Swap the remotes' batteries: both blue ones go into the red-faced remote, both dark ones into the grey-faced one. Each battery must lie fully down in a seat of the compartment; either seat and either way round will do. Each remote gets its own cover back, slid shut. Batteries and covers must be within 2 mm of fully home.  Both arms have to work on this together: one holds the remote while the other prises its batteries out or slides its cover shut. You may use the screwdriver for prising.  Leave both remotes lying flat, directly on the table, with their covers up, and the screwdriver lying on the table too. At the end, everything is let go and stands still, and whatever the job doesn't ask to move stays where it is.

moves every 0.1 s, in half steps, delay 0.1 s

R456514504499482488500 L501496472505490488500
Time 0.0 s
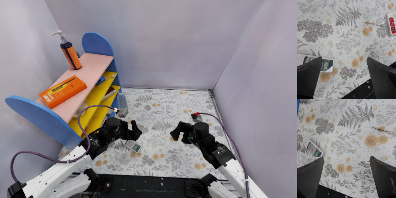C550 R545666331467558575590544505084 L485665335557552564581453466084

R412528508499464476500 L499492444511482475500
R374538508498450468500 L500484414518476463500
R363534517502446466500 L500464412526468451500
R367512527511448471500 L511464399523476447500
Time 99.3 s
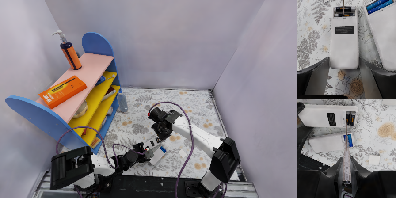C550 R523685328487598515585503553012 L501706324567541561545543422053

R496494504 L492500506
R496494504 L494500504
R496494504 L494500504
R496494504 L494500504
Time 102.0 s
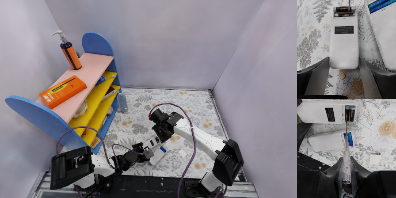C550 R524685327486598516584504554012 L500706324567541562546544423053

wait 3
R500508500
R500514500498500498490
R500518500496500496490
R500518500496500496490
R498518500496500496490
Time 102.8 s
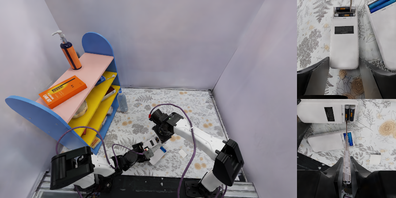C550 R524686326486598516584503553012 L500706324567541562546544423053

R498516500496500496490
R500516500496500496490
R500516500496500496490
R500516500496498496490
R500516500496498496490
R500514500496498496490
R500510500
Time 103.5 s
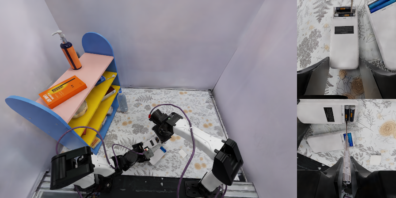C550 R524687326487598515585503553012 L500706324567541562546544423053

R500504500
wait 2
R500504498
R502506494
R504508492
R505510488
R507510486
R509512484
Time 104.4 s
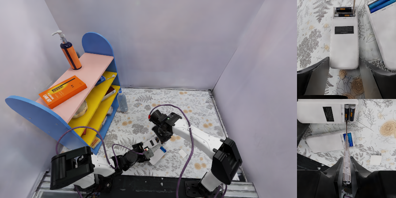C550 R525688325488598514584503554012 L500706324567541562546544423053

R507508488
R508500490
R504500494
R502504496
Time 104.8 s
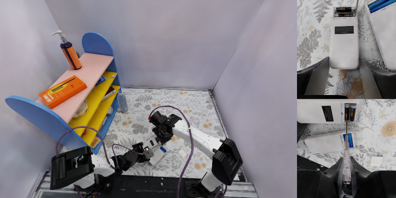C550 R525690325487598514584503554012 L500706324567541562546544423053

R502504496
R500506500
R498510502
R496514506
R494516508
R494516508
R494514508
R496514506
R496512506
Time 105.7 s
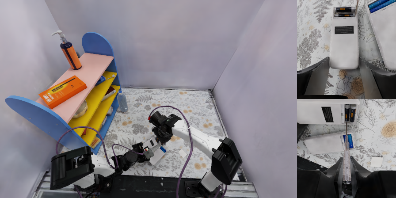C550 R524691326488598514584503554012 L500706324567541562546544423053

R496512506
R496512506
R496512506
R496510506
R496512506506502504490
R496512504512502509490
R498514502519502513490
R500516498523502513490
R498516498523502513490
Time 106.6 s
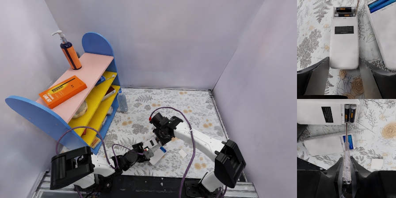C550 R525691325484597520584503554012 L500706324567541562545544423053

R498516498523504513490
R500516498517504511490
R500516496514506509490
R502516496510506510490
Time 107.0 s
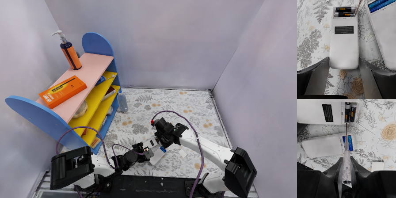C550 R526692323479594528583502556012 L500706324567541562545545423053

R502516496508506508490
R500514498504506506490
R498514500502506502490
R498514500
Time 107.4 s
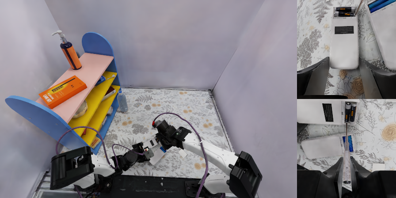C550 R526693322477592531583502556012 L500706324567541562545545423053

R498512500
R498512502
R498512502
R498512502
R498512502
R502506498
R504500494
R506496494
R506494492
R506490492
R508488490
R511486485496506500490
R515482479494504498490
R517470477490504496490
R519460475486504495490
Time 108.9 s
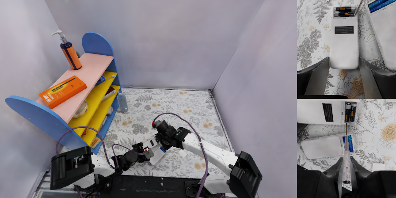C550 R526693322478592532583501555012 L500706324567541562545544423053

R515446479486504495490
R513446483486504495490
R507458488490504498490
R506472490492504500490
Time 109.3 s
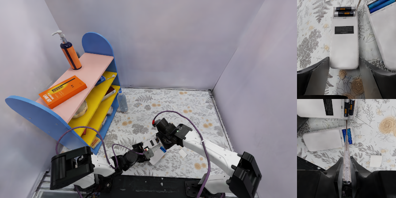C550 R527687321482594528583500555012 L500706324567541562546544422053

R504482490494504502490
R502482494496504502490
R498480498498504504490
R496480498498504506490
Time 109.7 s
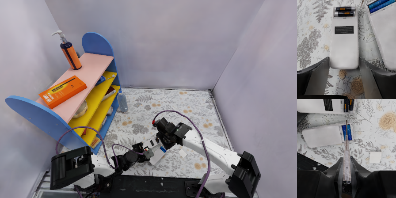C550 R529687319484595525583500555012 L500706324567541562546543422053

R496482500500504506490
R498488500
R500490500
R500492502
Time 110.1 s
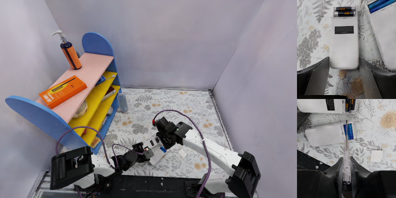C550 R528685319482595524584502554012 L500706324567541562546543422053

R500492502
R500494502
R500496502
hold
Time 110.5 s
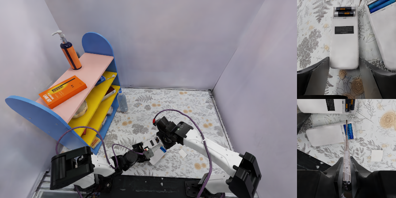C550 R528684319482595525584502554012 L500706324567541562546543422053

hold
hold
R500486500504498504490 L502504500492500496490
R500472500508498510490 L502506498482500491490
R519464485504486502490 L502506498475502487490
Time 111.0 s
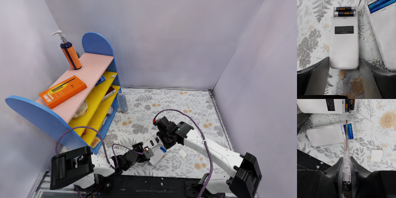C550 R528683319480594526584503554012 L500707325567541562547541422053

R538464468496474492490 L502506498473502485490
R552476461487466481490 L502506496473502485490
R558486461479460473490 L504506496475504485490
R545498470483468477490 L504504496475504483490
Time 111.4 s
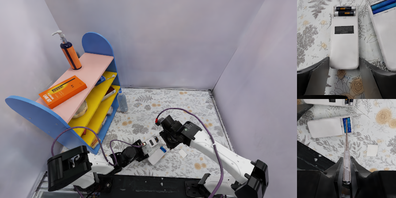C550 R533677316480595524579501561012 L499708325569544557551526418053

R531504478485476483490 L506502496475504483490
R515512483489484489490 L506502496475504483490
R510512490492488492490 L506500496475504483490
R504512494494492494490 L504500500477502483490
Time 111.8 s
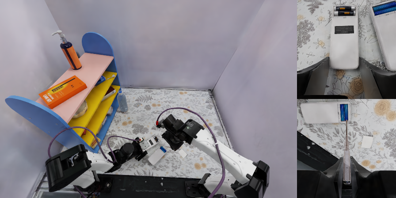C550 R536676314483597519574500567012 L499709326572546552553511416053

R502512496494492494490 L502500504479502485490
R502510498496496494490 L504498502485502489490
R502508498 L506496500494502492490
L506496498
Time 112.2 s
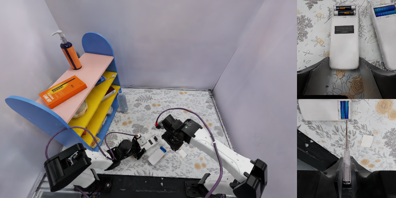C550 R537677314485598516573500569012 L498709326574546548554501416053

L506496500
L506498500500502498526
L506498500500502498526
L508494502502502498522
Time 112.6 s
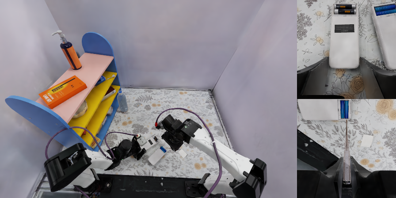C550 R537677314485598516573500569012 L498709326574547548555500416076

L508492500
L508492500
L508492500
L508492500
L506492502
L506492502
L506480504506502494500
L508468506508502490500
L510456506509502488500
L512444507513502483500
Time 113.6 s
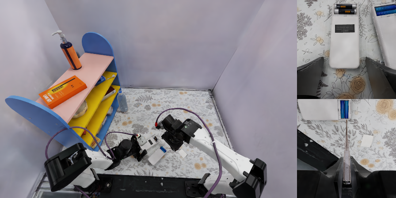C550 R537677314485598516573500569012 L498709326574547548554499416078

L515432511517500481500
L515428513517500479500
L507438518515492483500
L497446522513484485500
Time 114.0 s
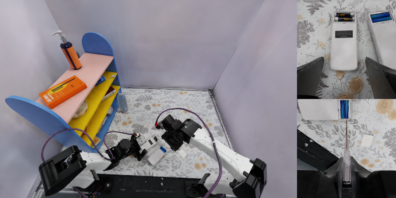C550 R537677314485598516573500569012 L499704327577542549554500416078

L504456492510476492500
L512462463506468494500
L518466449502468496500
L512474451498464496500
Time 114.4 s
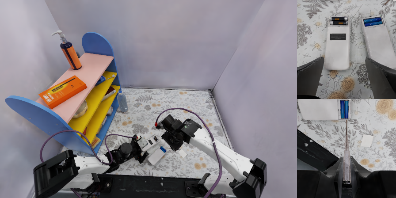C550 R537677314485598516573500569012 L503701318576542551555502416078

L506478466498462496500
L511474471500464494500
L513470475500468492500
L510468490502470490500
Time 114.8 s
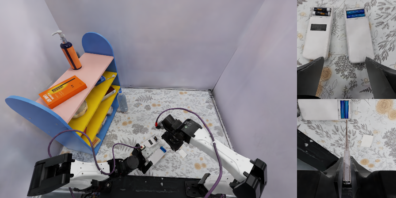C550 R537677314485598516573500569012 L505702308569546555561503421078

L510472496502476490500
L508478500502482492500
L510478502502486492500
L514476499502488490500
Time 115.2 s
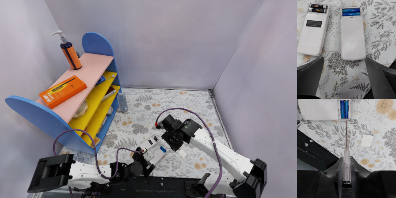C550 R537677314485598516573500569012 L505702306566548558565503424078

L518472499503490488500
L518474499503490488500
L518472499503492488500
L516472503503492488500
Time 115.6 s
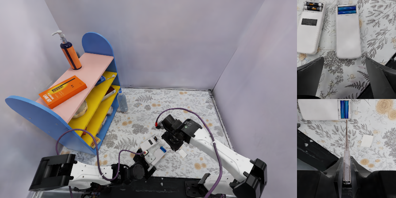C550 R537677314485598516573500569012 L507702303565549558565504424078

L514470507503490486500
L512472509503490486500
L511472511503490488500
L511470511503490486500
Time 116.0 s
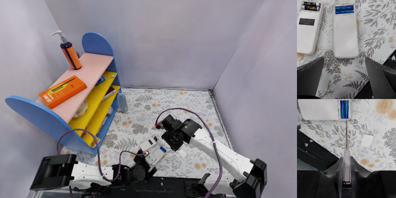C550 R537677314485598516573500569012 L507702302566549558564504424078

L511470511503490486500
L511470511503490486500
L511472511503492488500
L510474508503494488500
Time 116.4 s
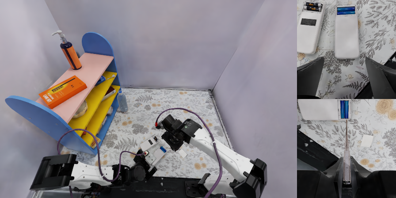C550 R537677314485598516573500569012 L507701303565547560567504425078

L510480506502496490500
L506486502502498492500
L506490500
L504492500
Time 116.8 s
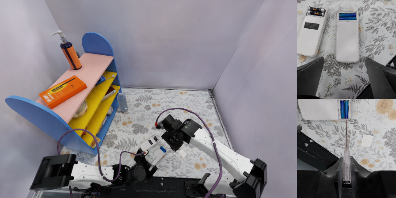C550 R537677314485598516573500569012 L508699304565544562568502427078

hold
hold
hold
hold
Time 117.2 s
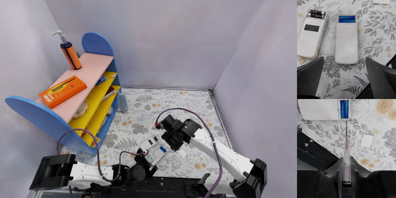C550 R537677314485598516573500569012 L509698304566543562568501427078

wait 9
L506512500498502498500
L514520503498502496500
L516532505
L514540507
L508532510
L500528510
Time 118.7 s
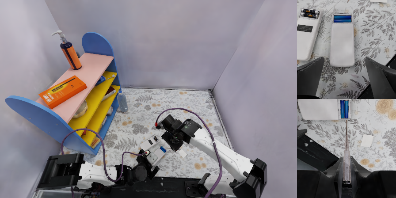C550 R537677314485598516573500569012 L512702304567543560567499426078

L494526510
L490532508
L488536509
L486536509500500506500
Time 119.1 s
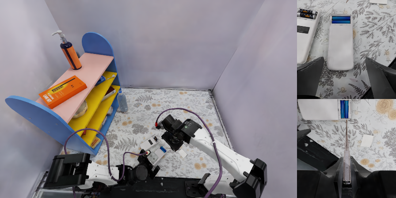C550 R537677314485598516573500569012 L513704304568542560567498426078

L486532509500500506500
L486526509500500506500
L486522505500500506500
L484520505500500506500
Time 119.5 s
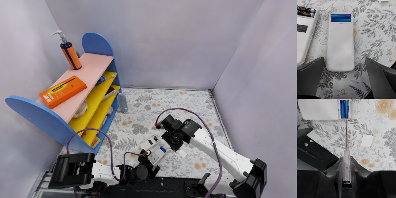C550 R537677314485598516573500569012 L514706305568542560567498426078

L484520505500498506500
L484520505500498506500
L482520505502498506500
L484518505502498506500
L488512505
L496502504
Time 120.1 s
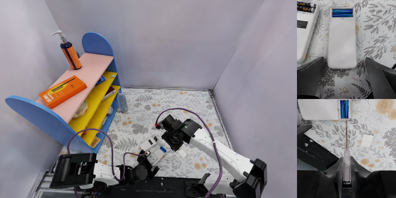C550 R537677314485598516573500569012 L512708305567544560567500426078

L498498504
L498498504
L498500504
hold
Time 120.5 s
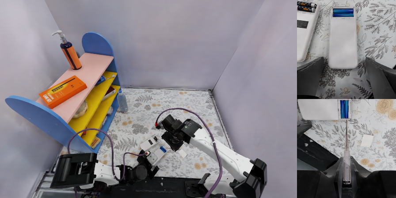C550 R537677314485598516573500569012 L512708305567543560567500426078

hold
hold
hold
L498500500498500500462
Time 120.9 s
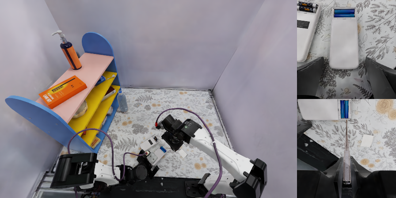C550 R537677314485598516573500569012 L512708306566543561568500426078

L500500500498500500462
L500500498498502500473
L500500498498502500488
L500500496498502500488
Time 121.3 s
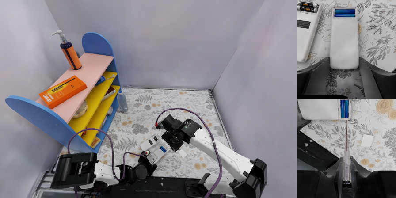C550 R537677314485598516573500569012 L512708306566543561568500427053

L500500496498502500488
L498500498508500510490
L496500498517500521490
L498498498523500527490
L500498498526500531490
R498508502496500498490 L502498498528500533490
R498516502494502496490 L502498498528498533490
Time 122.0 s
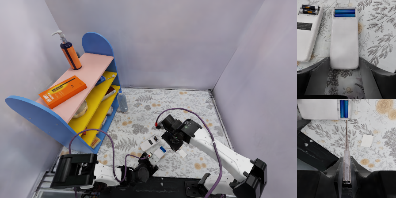C550 R537677314485598516573500569012 L512707306562544565567514427053

R498522502492502494490 L504498496526500531490
R496528502490502492490 L504498496523500527490
R496526502490504492490 L504500496519500523490
R496526502490504492490 L504502496515500517490
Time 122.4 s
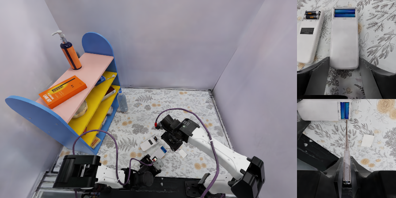C550 R537680314488598513573500568012 L513707305558543569564528429053

R496524504490504492490 L502502498509500514490
R496524504490504492490 L500502498506500510490
R498518504494502494490 L500502498504500508490
R498510502 L500504496504500508490
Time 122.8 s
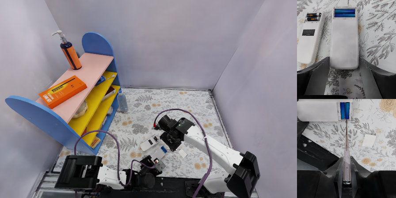C550 R536683314492599509574500567012 L513707305557543570564531429053

R498504504 L500504498504500508490
R498504504 L500504498504500508490
R498504504 L500504498502500506490
R498504504 L498504498
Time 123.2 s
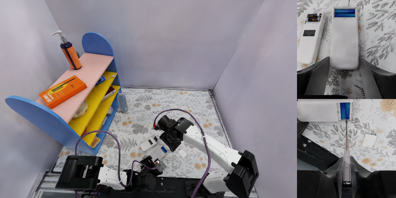C550 R536683314492599509574500567012 L513706305556542571563533430053

R498504504 L498504498
R498502504 L498504498
L498504498
L498504498
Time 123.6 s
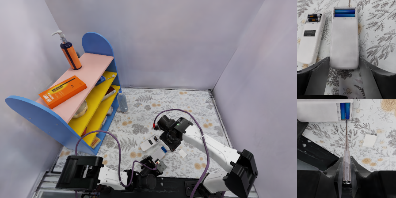C550 R536684314493599508574500567012 L513706305556542571563534430053

R498498502 L498504498
R498498502 L498504498
R498498502 L498504498
L498504500
L498504498
L498504500
L498504500
L498504500
L498504500
L498504500
L498504498
L498504498
L498504498
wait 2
R500504502498500498490
R500510502496500496490
R500516502494500494490
R502520500492500494490
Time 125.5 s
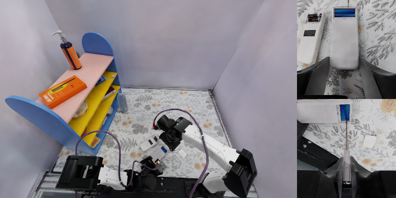C550 R536684314493599507574500567012 L513706305556543571563534430053

R502520500492500494490
R502520500492500494490
R502514498494500494490
R502510498
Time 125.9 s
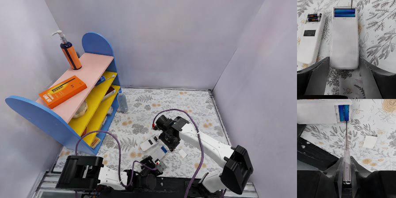C550 R536687315496600504575500567012 L513706305556543571563534430053

R500504498
R502504498
R502504498
R502504498
R502504498
R502504498
R502504498
R502504496
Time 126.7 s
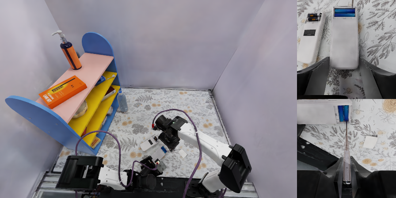C550 R536687315497600503575500567012 L513707305556543571563534430053

R502504496
R502502498
R502502496
R502502498
R504504494
R506506492
R508508490
R511510485
R513512483
R515512481
R511510485
R509504488
R506502490
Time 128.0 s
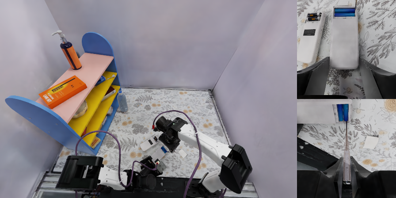C550 R537689314497600503575500567012 L513707305556543571563534430053

R504506494
R504506494
R502510498
R498514500
R496516502
R494520504
R496518502
R496518502
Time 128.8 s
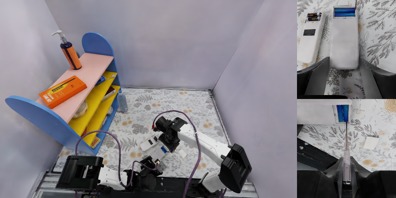C550 R537689314497600503575500567012 L513707305556543571563534430053

R496516502
R496516502
R496514502
R498514502
R498514502
R498512500
R498514500506500508490
R498514500513500513490
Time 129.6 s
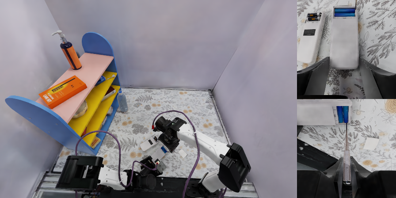C550 R537690314497600503575500567012 L513707305556543571563534430053

R502516496517500517490
R502516494519500519490
R502516494519500517490
R502516494519500517490
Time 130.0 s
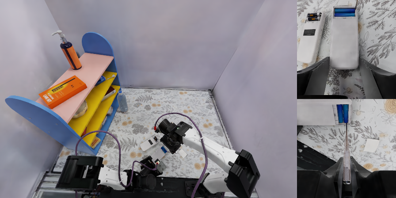C550 R538691313490599511575500567012 L513707305556543571563534430053

R502518496519500517490
R502518496519500517490
R504518496515500515490
R504518494513500513490
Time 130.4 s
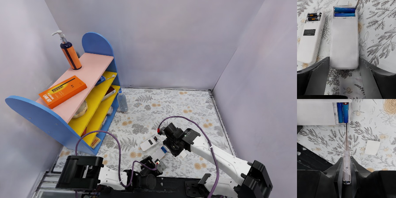C550 R540691311482596520574500567012 L513707305556543571563534430053

R504518494511500511490
R502516494506500508490
R500516498
R498514498
